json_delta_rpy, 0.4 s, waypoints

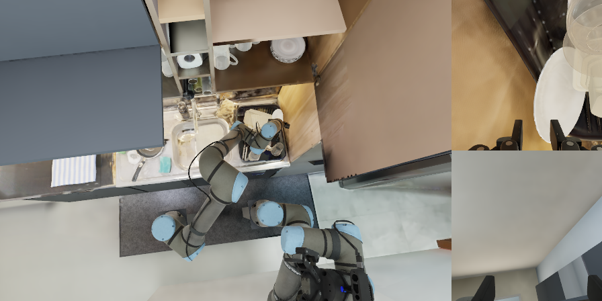R -118 -154 1050, 28 74 61, 96 -22 -18, 88. L 534 -462 207, 39 -47 -79, 48 84 -26, 30. Camera 43 -47 1572, 25 -3 -97, -12 -99 0

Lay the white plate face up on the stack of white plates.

{"right": {"position": {"x": -0.1, "y": 0.0, "z": -0.1}, "rotation": {"roll": 0.0, "pitch": 0.1, "yaw": 0.0}}, "left": {"position": {"x": 12.8, "y": -14.4, "z": -46.0}, "rotation": {"roll": 0.6, "pitch": 0.1, "yaw": -0.1}}}
